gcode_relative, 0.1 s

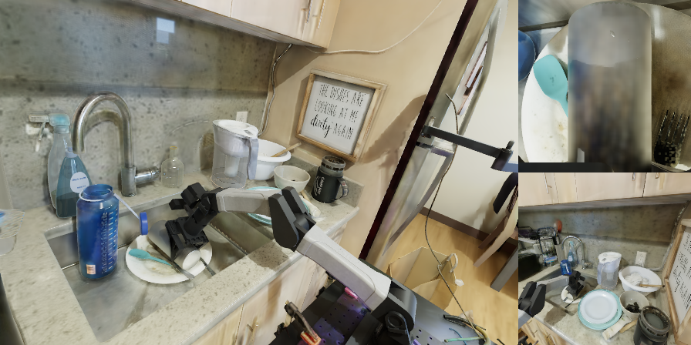R 583 141 -120, 40 30 -86, 8 -95 -29, 69. Camera 25 521 502, 58 -71 -40, -71 -68 17

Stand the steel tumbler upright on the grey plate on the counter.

G91 G1 X0.0 Y-0.2 Z6.8 A-0.3 B-0.4 C0.0 S28.1
